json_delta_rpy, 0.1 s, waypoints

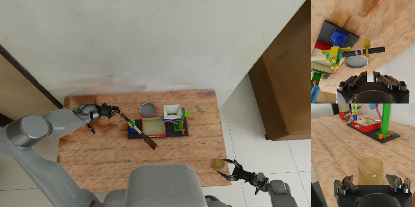R 224 -418 46, 47 72 -51, 83 -55 0, 82. L 558 183 179, 43 -52 -74, 80 60 4, 16. Camera 48 -18 1272, 44 -2 -90, -4 -100 0

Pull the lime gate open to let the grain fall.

{"right": {"position": {"x": -1.0, "y": -8.6, "z": 13.8}, "rotation": {"roll": 0.0, "pitch": 0.0, "yaw": -0.8}, "grip": 0.93}, "left": {"position": {"x": 1.3, "y": 2.1, "z": -1.9}, "rotation": {"roll": 1.5, "pitch": -0.3, "yaw": -2.5}}}
